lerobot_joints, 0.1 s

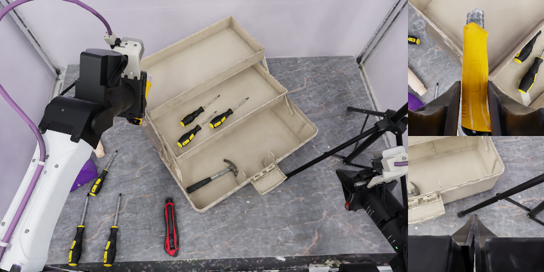R joints 0 28 40 -31 -12 -4, 229 -265 246, 92 22 -31, 23 -97 0, 0. L joints -17 92 98 -47 -4 -2, 412 190 283, 74 -16 -66, -23 -97 -1, 28. Camera 28 37 842, 45 0 -89, -3 -100 -1
{"right_j1.pos": 0.3, "right_j2.pos": 27.7, "right_j3.pos": 40.5, "right_j4.pos": -31.0, "right_j5.pos": -12.1, "right_j6.pos": -3.8, "right_grip.pos": 0, "left_j1.pos": -17.3, "left_j2.pos": 92.0, "left_j3.pos": 98.2, "left_j4.pos": -47.2, "left_j5.pos": -3.7, "left_j6.pos": -1.7, "left_grip.pos": 31}

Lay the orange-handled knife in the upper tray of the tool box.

{"right_j1.pos": 0.3, "right_j2.pos": 27.7, "right_j3.pos": 40.5, "right_j4.pos": -31.0, "right_j5.pos": -12.1, "right_j6.pos": -3.8, "right_grip.pos": 0, "left_j1.pos": -18.1, "left_j2.pos": 100.5, "left_j3.pos": 108.7, "left_j4.pos": -45.2, "left_j5.pos": -5.0, "left_j6.pos": -2.2, "left_grip.pos": 0}
